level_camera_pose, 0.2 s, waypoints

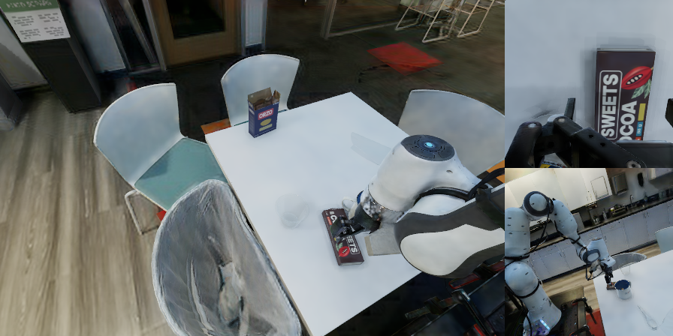R 282 605 279, 1 100 0, -100 1 -8, 88. Camera 662, 2 76 65, 100 -2 0
R570651320501600500400501492088

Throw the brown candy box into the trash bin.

R569658320500600500400500493088
